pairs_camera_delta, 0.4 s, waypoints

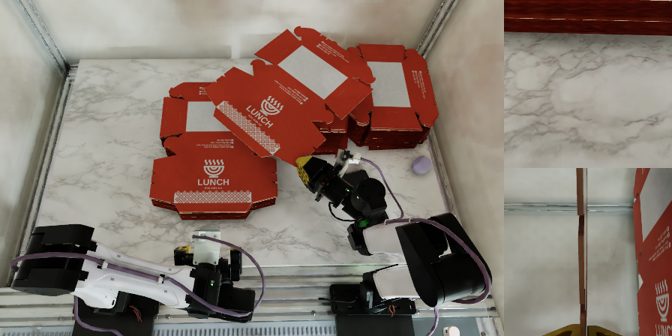R 116 -13 900, -75 -60 29, -2 45 89, 1. L -97 192 878, -1 -34 94, 100 0 1, 93. Camera 967, 2 -46 -89

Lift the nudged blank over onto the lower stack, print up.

R: position x=-34 y=+43 z=-4 rotation rx=+1.4 ry=-13.2 rz=-28.4 grip=-1 | L: position x=+0 y=+0 z=+0
